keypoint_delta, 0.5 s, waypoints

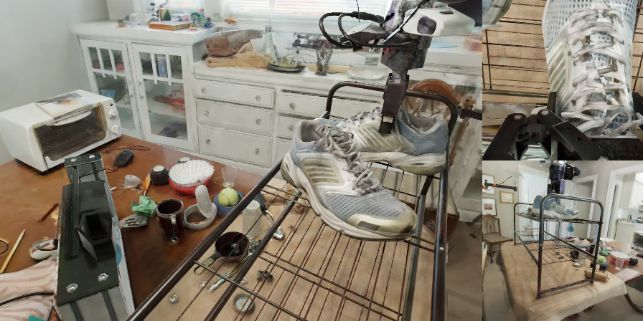R 291 242 546, 2 100 -1, 46 0 89, 75. Camera 637, 0 52 86, 100 -1 0

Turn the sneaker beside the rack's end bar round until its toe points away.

R505501499513502539478501468
